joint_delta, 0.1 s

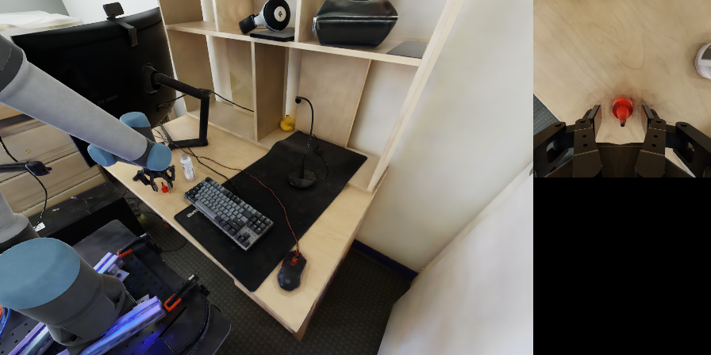R joints -163 -75 132 -146 -90 -35, 367 249 29, -1 -1 -100, 78 -62 0, 45. Camera 101 -463 630, 61 44 -66, 59 -81 0

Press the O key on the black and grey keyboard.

R499462487547500499499
